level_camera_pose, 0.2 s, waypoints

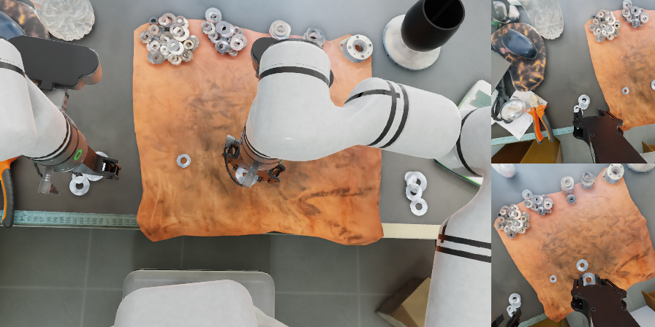R 73 646 127, 0 100 0, 91 0 -42, 36. L -163 653 121, -1 100 0, 99 1 -15, 45. Camera 698, 10 97 21, 99 -10 0
R518662282500600500591500458036 L459663280499600500599501485045

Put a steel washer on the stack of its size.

R515662282500600500591500459030 L457664280500600500599500485044
